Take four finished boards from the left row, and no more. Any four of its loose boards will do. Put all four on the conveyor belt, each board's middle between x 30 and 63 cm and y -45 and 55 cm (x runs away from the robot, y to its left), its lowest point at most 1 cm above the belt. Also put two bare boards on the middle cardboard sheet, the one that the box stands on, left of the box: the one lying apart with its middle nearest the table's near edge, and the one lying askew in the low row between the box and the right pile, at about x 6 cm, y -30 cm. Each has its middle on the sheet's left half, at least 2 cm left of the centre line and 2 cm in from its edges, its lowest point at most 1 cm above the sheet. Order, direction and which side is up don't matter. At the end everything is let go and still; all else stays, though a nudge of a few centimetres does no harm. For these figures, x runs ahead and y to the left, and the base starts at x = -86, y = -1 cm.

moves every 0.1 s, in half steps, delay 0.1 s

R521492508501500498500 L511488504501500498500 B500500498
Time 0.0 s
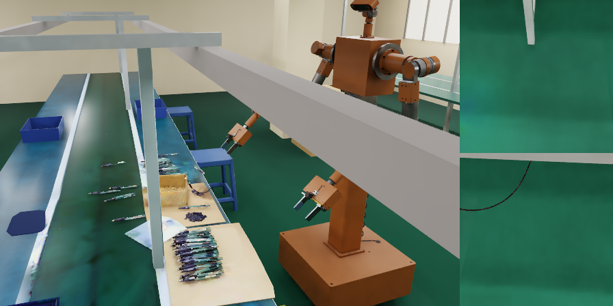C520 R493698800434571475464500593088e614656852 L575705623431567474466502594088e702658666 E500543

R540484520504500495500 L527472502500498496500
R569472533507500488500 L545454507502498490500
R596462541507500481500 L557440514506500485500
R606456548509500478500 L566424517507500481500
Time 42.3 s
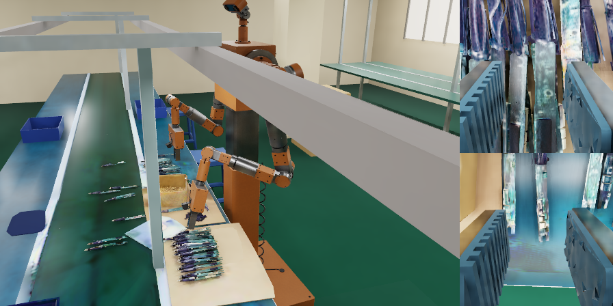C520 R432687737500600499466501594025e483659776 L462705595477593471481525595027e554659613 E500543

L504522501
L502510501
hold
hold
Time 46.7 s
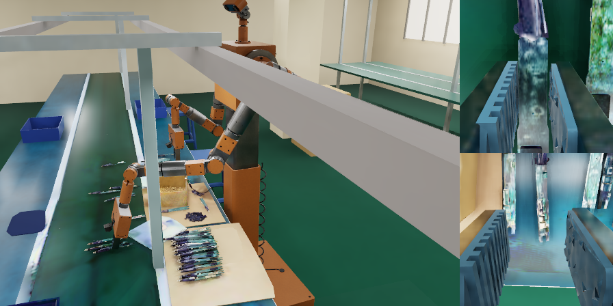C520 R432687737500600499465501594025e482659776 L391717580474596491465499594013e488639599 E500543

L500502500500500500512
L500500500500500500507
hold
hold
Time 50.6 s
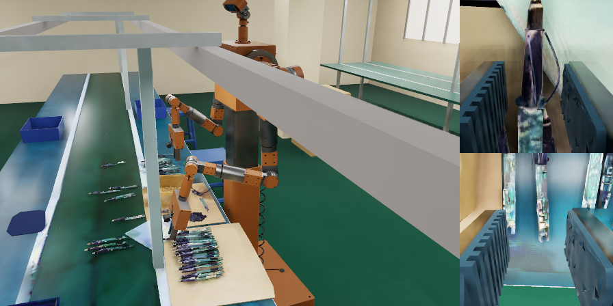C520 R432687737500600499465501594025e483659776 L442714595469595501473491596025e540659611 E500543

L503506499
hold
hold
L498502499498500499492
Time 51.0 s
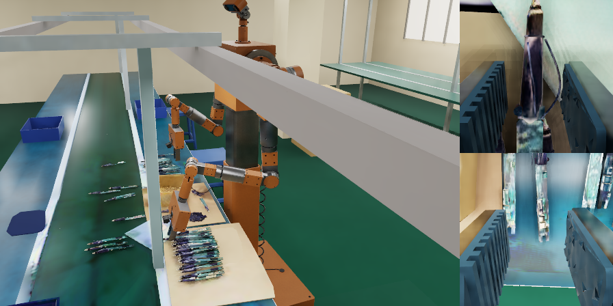C520 R432687737500600499465501594025e483659776 L443716595470595501474491596025e541659611 E500543

L496502499500500500492
L496502499
L499504497
L501504498
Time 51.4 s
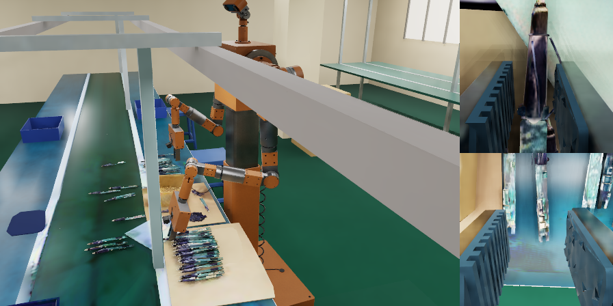C520 R432687737500600499465501594025e483659776 L443716594470595501473491596018e541659611 E500543

L500504500
hold
hold
hold
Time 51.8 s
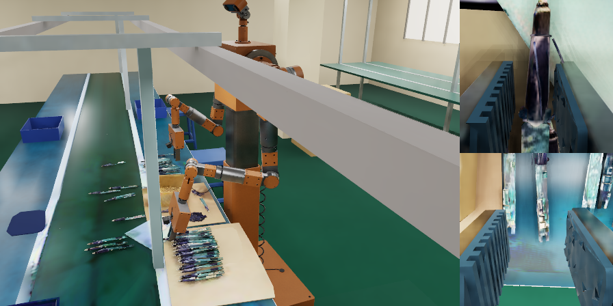C520 R432687737500600499465501594025e483659776 L443717594470595501473491596017e541659611 E500543

hold
L502502501
L506502502
L504500501
L504500501
L502500501498500499482
L500500500498500499482
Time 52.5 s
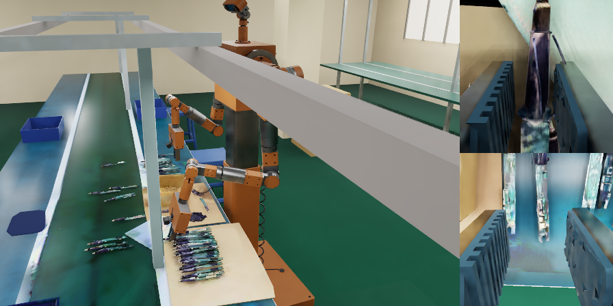C520 R432687737500600499465501594025e483659776 L444717594470596500473492596010e541659611 E500543

L500500500500500500491
L500500500500500500491
L500500500500500500491
L500476500
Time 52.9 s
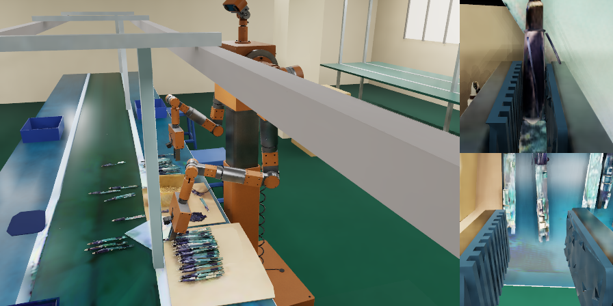C520 R432687737500600499465501594025e483659776 L444717594470596500473492596010e541659611 E500543

L500454500
L500454500
L498456499
L497474501
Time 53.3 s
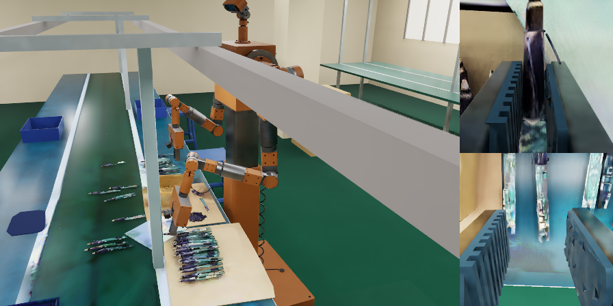C520 R432687737500600499465501594025e483659776 L445708594471596500473492596010e540659611 E500543

L497494501
hold
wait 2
L494484498
L487466495499500497491
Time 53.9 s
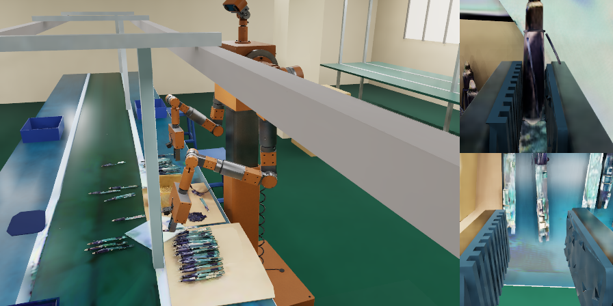C520 R432687737500600499465501594025e482659776 L444706594471596500473492596010e536658610 E500543

L451470481497496497491
L419480471498494495491
L393488461497494492491
L377496452495494492491
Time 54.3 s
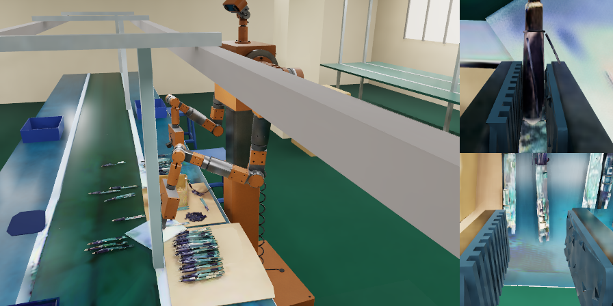C520 R432687737500600499465501594025e482659776 L429702588476597497470496595010e519654606 E500543

L375498447494494493491
L376500443496494494491
L386506445
L398508448
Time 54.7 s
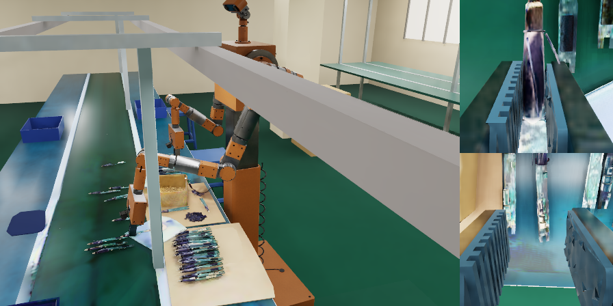C520 R432687737500600499465501594025e482659776 L403703577480598494466499594010e495643598 E500543

L420524458
L445544470
L470552482
L488552491
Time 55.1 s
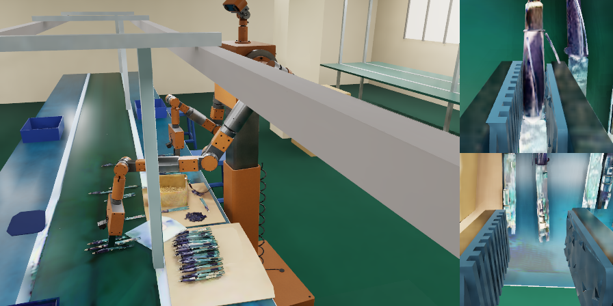C520 R432687737500600499465501594025e482659776 L390712571480598494466499594010e482633592 E500543

L497538497
L501522498
L502510501500500500516
L500502500500500500516
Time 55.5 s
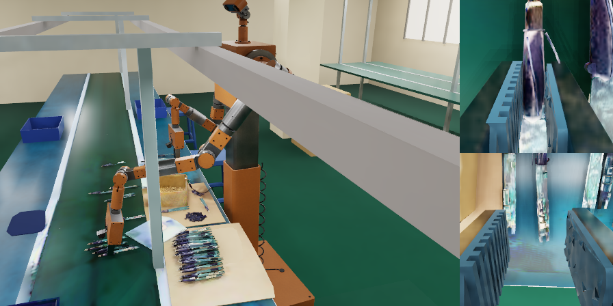C520 R432687737500600499465501594025e482659776 L390718571480598494466499594014e480631591 E500543

L500502500500500500510
hold
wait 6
L500478500
L500456500
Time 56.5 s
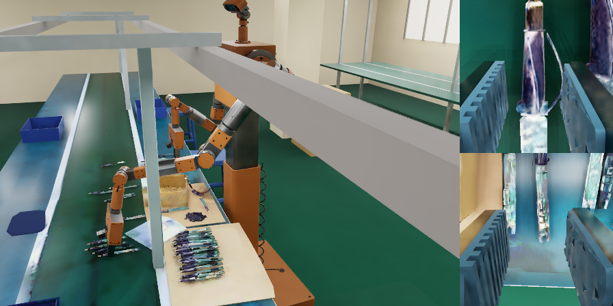C520 R432687737500600499465501594025e482659776 L390716571481598494466499594024e480631592 E500543

L501440503
L506432507
L512438513
L517446517
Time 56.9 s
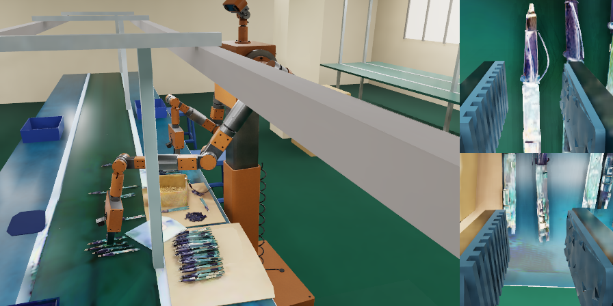C520 R432687737500600499465501594025e482659776 L391702572481598493466499594024e483633593 E500543

L527460525
L532466534
L531478531
L528488528
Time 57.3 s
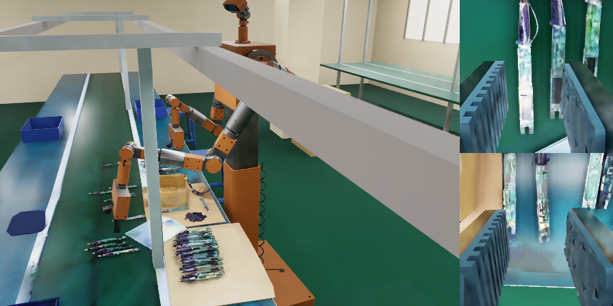C520 R432687737500600499465501594025e482659776 L398695577480598493466500594024e487637596 E500543

L516496515
L503502503
hold
hold
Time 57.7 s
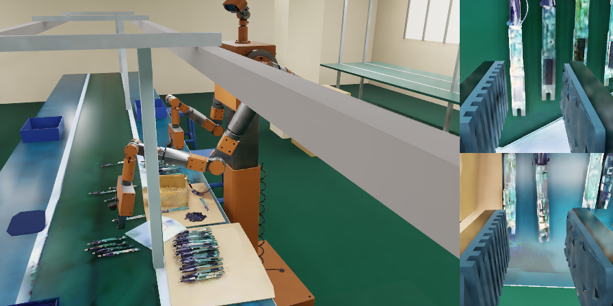C520 R432687737500600499465501594025e482659776 L400694579480598494466499594024e489639598 E500543

hold
hold
hold
hold
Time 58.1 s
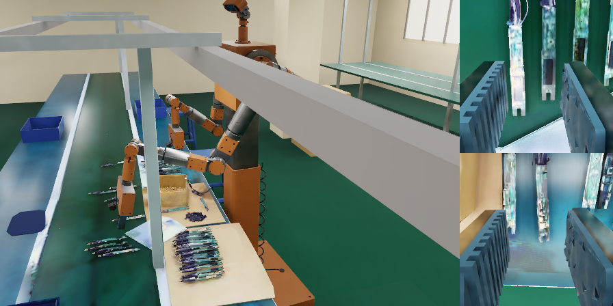C520 R432687737500600499465501594025e482659776 L400694579480598494466499594024e489639598 E500543

hold
hold
hold
hold
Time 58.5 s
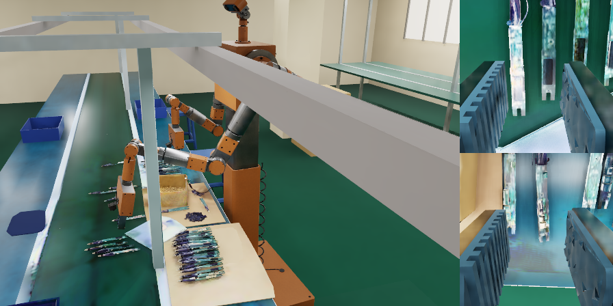C520 R432687737500600499465501594025e482659776 L400694579480598494466499594024e489639598 E500543

hold
hold
hold
hold
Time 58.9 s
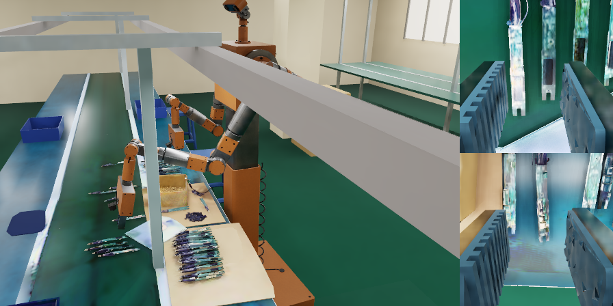C520 R432687737500600499465501594025e482659776 L400694579480598494466499594024e489639598 E500543

done
